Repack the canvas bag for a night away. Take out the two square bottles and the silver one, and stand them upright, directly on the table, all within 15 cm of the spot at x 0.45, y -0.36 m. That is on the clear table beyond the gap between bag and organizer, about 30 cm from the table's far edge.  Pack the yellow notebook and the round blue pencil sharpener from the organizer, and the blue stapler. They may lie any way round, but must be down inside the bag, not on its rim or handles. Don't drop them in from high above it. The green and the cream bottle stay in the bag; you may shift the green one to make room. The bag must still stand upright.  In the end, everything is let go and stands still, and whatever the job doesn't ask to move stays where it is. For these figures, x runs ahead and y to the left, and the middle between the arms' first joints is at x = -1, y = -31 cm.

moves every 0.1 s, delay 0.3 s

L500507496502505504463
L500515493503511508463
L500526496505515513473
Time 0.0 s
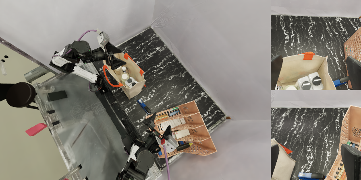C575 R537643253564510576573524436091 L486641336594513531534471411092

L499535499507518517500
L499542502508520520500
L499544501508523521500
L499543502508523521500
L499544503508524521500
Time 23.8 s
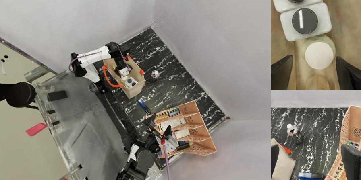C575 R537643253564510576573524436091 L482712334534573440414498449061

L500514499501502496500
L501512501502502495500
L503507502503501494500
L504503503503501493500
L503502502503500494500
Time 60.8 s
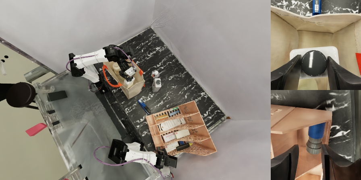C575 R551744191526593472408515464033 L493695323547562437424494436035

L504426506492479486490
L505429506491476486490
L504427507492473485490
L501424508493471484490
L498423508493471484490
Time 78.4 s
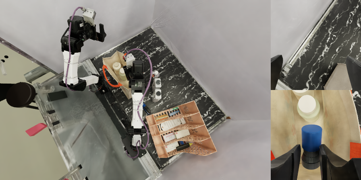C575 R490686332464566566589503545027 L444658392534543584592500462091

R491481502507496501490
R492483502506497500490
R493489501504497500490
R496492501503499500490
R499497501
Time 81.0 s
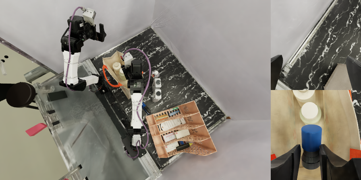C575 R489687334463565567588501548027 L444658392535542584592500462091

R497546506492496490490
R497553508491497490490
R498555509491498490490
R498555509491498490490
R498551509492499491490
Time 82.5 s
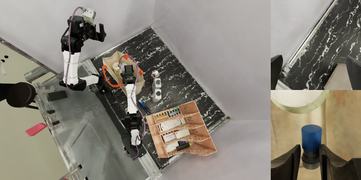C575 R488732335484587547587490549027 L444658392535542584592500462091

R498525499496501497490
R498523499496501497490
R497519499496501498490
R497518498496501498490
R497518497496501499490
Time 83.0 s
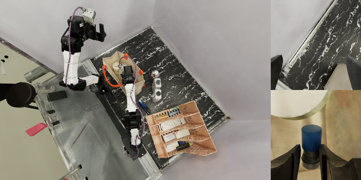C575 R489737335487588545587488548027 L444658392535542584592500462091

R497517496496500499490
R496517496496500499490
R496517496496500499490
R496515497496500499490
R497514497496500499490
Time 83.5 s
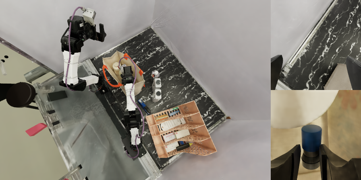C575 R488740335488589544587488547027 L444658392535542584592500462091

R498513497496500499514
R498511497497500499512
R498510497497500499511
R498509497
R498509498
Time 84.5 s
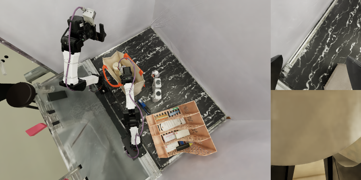C575 R487744334489591541587489548039 L444658392535542584592500462091

R500496499
R500496500
R500495501
R500496501
R500495502
R500496502
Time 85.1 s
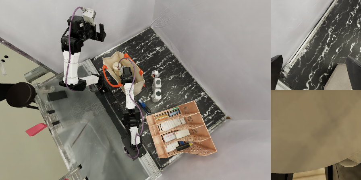C575 R487745334489591540587489548039 L444658392535542584592500462091

R500496502
R500497501
R500498501
hold
hold
hold
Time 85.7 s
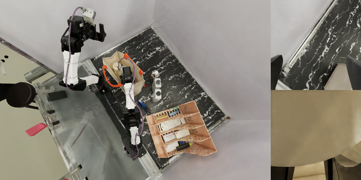C575 R487744334489591540587489548039 L444658392535542584592500462091

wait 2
R497492497500498503500
R494485494500495507500
R491465494502493512500
R489445495504490516500
R489424498509490519500
R493413500511492521500
R496412498513495519500
R496416496513497518500
R496420493514500515500
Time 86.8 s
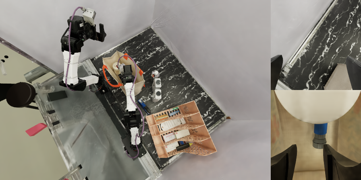C575 R484729335474586544585499553039 L444658392535542584592500462091

R497420492515503513500
R500418489516504512500
R502416486516504511500
R509432477513500509508
R516450469509497506508
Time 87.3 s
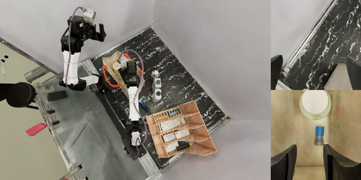C575 R483700335463571560586501552039 L444658392535542584592500462091

R521475462503494503506
R524494459498493501500
R523507459496492499500
R522513459494491499500
R522512458495490499500
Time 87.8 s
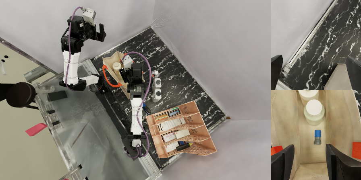C575 R490678325460560569587500550046 L444658392535542584592500462091

R522508459496490499500
R521509459497490499500
R520510459498489499500
R519516463499490499500
R519520467500490499500
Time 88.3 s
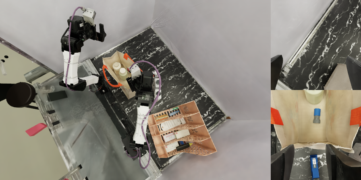C575 R501681311459566564584500554046 L444658392535542584592500462091

R517526473500491499500
R516530477501491499500
R513536482501492499500
R511538486503492500500
R509539492504493500500
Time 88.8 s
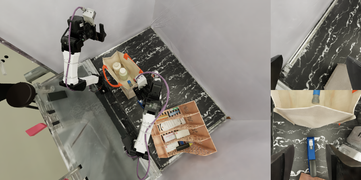C575 R510688299459569559582499558046 L444658392535542584592500462091

R507539495505493500500
R506539497506494500500
R505540497506494500500
R506540497506495500500
R506540498506495500500
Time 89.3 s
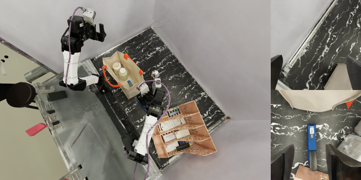C575 R514705292458572555579500561046 L444658392535542584592500462091

R506540497505495501500
R506539497505495501500
R504535496505495501500
R503532496505495502500
R500521499505495502500
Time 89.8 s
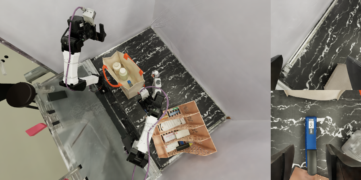C575 R517721288458574553578499562046 L444658392535542584592500462091

R500518499504496503500
R499517499504496503500
R498518497502497504500
R497520495501497504500
R497518496501497504500
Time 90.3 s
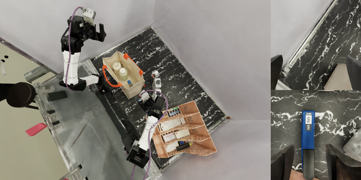C575 R519729287459573554577497564046 L444658392535542584592500462091

R497518496501497504500
R497518495500497505500
R496518494499498506500
R495518493498498506500
R494519493498498507500
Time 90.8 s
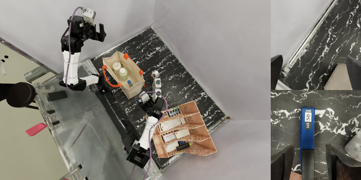C575 R520733286459574554577496564046 L444658392535542584592500462091

R494517494498498506500
R494515495499498506500
R494513496499498506500
R494512496499498506500
R494512496499498506500
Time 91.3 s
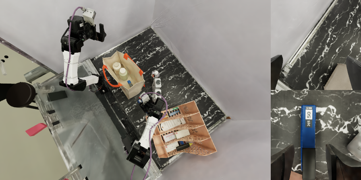C575 R520735285459574553577497564046 L444658392535542584592500462091

R494512496499498506500
R495511496499498505500
R496506498500498503500
R498501500
R499499501
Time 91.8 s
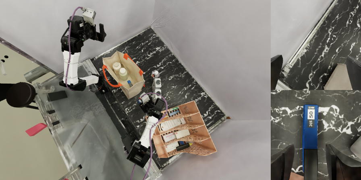C575 R519738284456573552576501565046 L444658392535542584592500462091

hold
hold
hold
hold
R502504505500502499500
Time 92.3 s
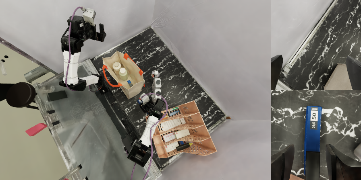C575 R518738284454572552575501566046 L444658392535542584592500462091

R504508511502504499500
R504516512502503499500
R502520510501503499500
R501516507
R501513505
R501510505
R500512504
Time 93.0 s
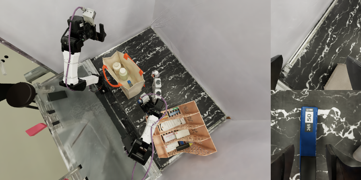C575 R519743286455571554577500564046 L444658392535542584592500462091

R500510503
R499508501498500499500
R499507500
R498508499497500500500
R498509498
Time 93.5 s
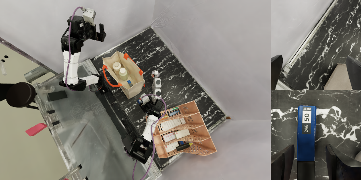C575 R519747287455571555577499564046 L444658392535542584592500462091

R498508498
R498506499
R499503500
R499502501
R499502501
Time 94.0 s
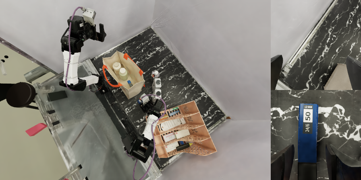C575 R519749286454571553577501564046 L444658392535542584592500462091

R499502500
R499502500
R499502500498500499460
R499502500498501499460
R500502500498501499466
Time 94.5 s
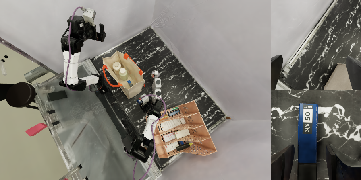C575 R519749286455571554577501564046 L444658392535542584592500462091

R502501500499501499477
R502502499499501499477
R502501499499501499477
R502501499
R502501499
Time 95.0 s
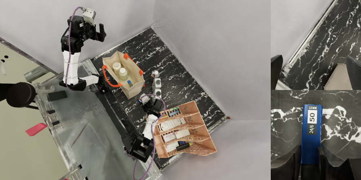C575 R518749286454571553577502564025 L444658392535542584592500462091

R502501499
R502502499
R502501499
R502501499
R502501499
R502501499
R499495495497500500490
R495488492495499502490
R494466493494499503490
R493445495495498504490
R493422502499499505490
R493409506503499505490
R491429501503499505490
R488429498503501506490
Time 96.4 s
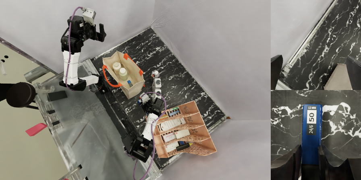C575 R518741286454575548577507563024 L444658392535542584592500462091

R485428496503503508490
R485414498505506508490
R488426500507504506490
R487425497508505507490
R486425495506507507490
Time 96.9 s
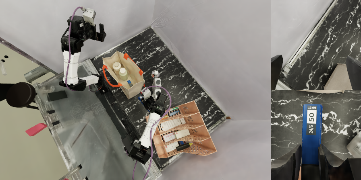C575 R519718289455574550579507561024 L444658392535542584592500462091

R488414498507510507490
R489429499507508506490
R486434504506511505490
R483439509503514505490
R478438520504517503490
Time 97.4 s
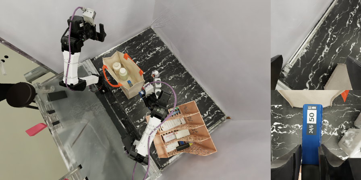C575 R518691292460568561585503553024 L444658392535542584592500462091

R477439529506519501490
R475458528503519501490
R476470530501519501490
R477478531501517501490
R478479531503515501490
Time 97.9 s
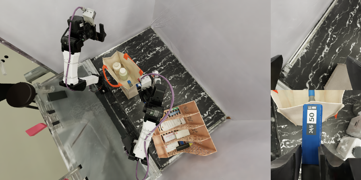C575 R509673300469566569592501540024 L444658392535542584592500462091

R480478533507511501490
R481477534510508502490
R480478535512503502490
R478478538514499503490
R477479541516495503490
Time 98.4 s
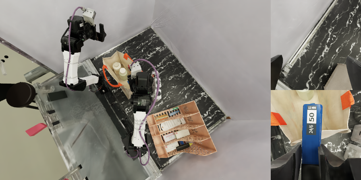C575 R498672312478568570596502528024 L444658392535542584592500462091

R476478544518493504490
R476477546520492504490
R475476548521491505490
R475478548522490505490
R475480547522490505490
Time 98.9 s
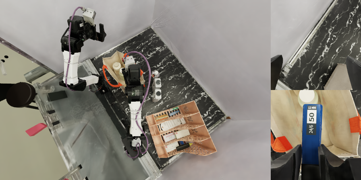C575 R490676325475566571595502531024 L444658392535542584592500462091

R482489538519492503490
R488501530515493501490
R494511521512495500490
R499508513511496499490
R500498508513496499490
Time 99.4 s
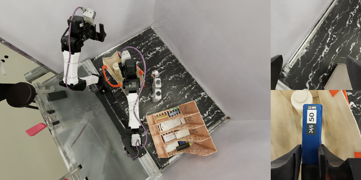C575 R483685338470561573593502537024 L444658392535542584592500462091

R501484506516496499490
R501478505518495499490
R501479504517495499490
R501484500512492499490
R500493494506490499490
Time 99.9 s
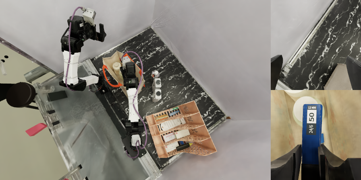C575 R484709338470570565592504538024 L444658392535542584592500462091

R500505488498485498490
R500518480492481497490
R501527474485478496490
R503536470479477495490
R507549471475481492490
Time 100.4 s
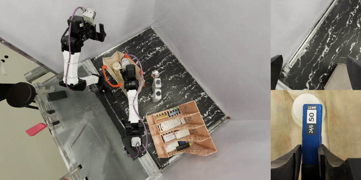C575 R483710338466567566588499547024 L444658392535542584592500462091

R510561469471485488490
R511570470470494487490
R511566469472497489490
R510564473474503489490
R507546479481503491490
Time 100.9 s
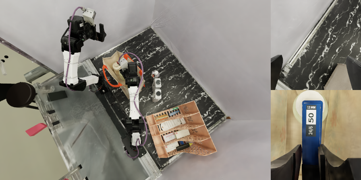C575 R484715338462575554579496561024 L444658392535542584592500462091

R504528491490504492490
R503513499497506493490
R502507503500506494490
R502507504500506495490
R503505506501505496490
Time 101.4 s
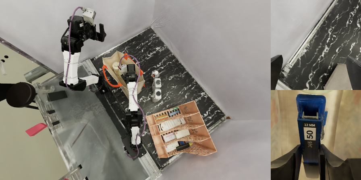C575 R487735331475591534581501559024 L444658392535542584592500462091

R503504507501505497490
R502501507502504498490
R500500508502503499490
R498500508502502499490
R498500508
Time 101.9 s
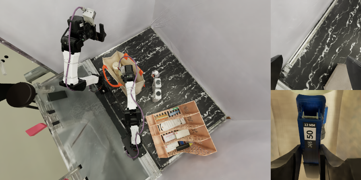C575 R488740330483594531584497554024 L444658392535542584592500462091

R498501507
R498502507
R498502507
R498502507
R498502507501500501514
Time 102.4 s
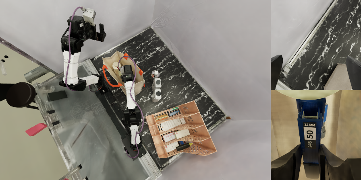C575 R488740330486594531585495553024 L444658392535542584592500462091

R498502507501500501513
R498502506501500501512
R498497504
R499489503503500501500
R500488502503499501500
R500489501
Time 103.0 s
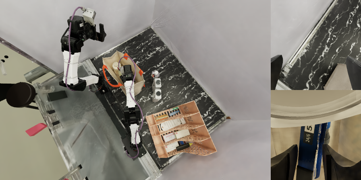C575 R487744331486594530585496553036 L444658392535542584592500462091

R500490501
R500490501
R500490501
R500490501
R500491500
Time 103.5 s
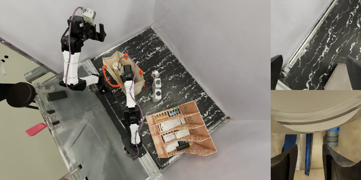C575 R487744332485594531585496553036 L444658392535542584592500462091

R500491500
R500493500
R500497500
R500502499
R500504499
R501504499
R501504499
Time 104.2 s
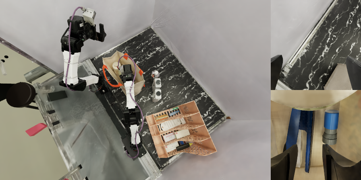C575 R487740332485593533585495553036 L444658392535542584592500462091

R501504499
R500504499
R500504499
R500503499
R500503499
R500503499
R500503499
R501503499
R501503499
R500503499
R500503499
R500503499
R501503499
R497495501501499503500
R493486502503498507500
R490465504508496512500
R489444506513496517500
R492423508518497519500
R495408509521499520500
R496427507517500515500
R496428505517502513500
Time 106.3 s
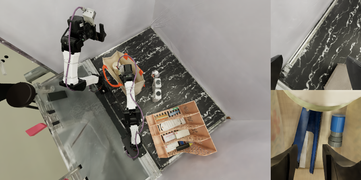C575 R484734332473589536583503556036 L444658392535542584592500462091

R496429502515504511500
R500418501517507511500
R502429502515507508500
R506423499516509508500
R510424493516512507500
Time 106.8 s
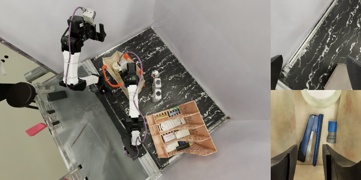C575 R483711334462577551583505555036 L444658392535542584592500462091

R514420488516516507500
R522432477513519505500
R528445471510522503500
R532468465504523501500
R533487465499524500500
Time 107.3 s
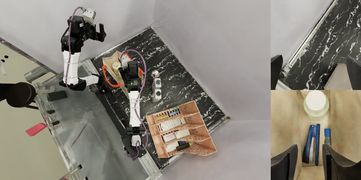C575 R485688332464565567589503546036 L444658392535542584592500462091

R534498467496524499500
R535502466495525499500
R536501464496525499500
R536500459496525499500
R536498458496526499500
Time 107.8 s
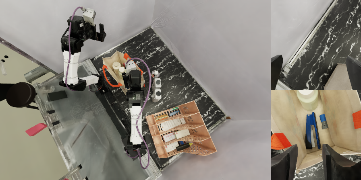C575 R494681317479565573597503525036 L444658392535542584592500462091

R536498459496526499500
R537502460495527499500
R538506461494527499500
R538509461494528500500
R539510461494529500500
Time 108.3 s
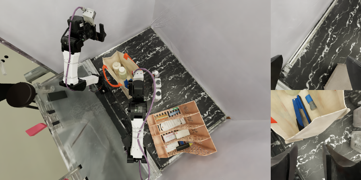C575 R504680302498568573600503500036 L444658392535542584592500462091

R539511462494530501500
R540511463494530501500
R540512464494531501500
R540514464494531501500
R540516465494532502500
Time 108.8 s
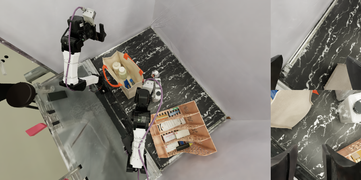C575 R516683289517573566596503471036 L444658392535542584592500462091

R541517466495532502500
R541517466495532502500
R541517466495532502500
R540516467495532502500
R540516467495532502500
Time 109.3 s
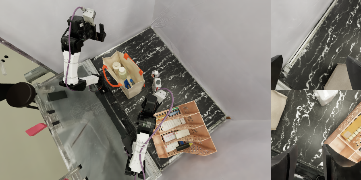C575 R529688277534578552580504441036 L444658392535542584592500462091

R539516468495531502500
R540516469495531501500
R539520473496529501500
R539524477496527501500
R536532482496522500500
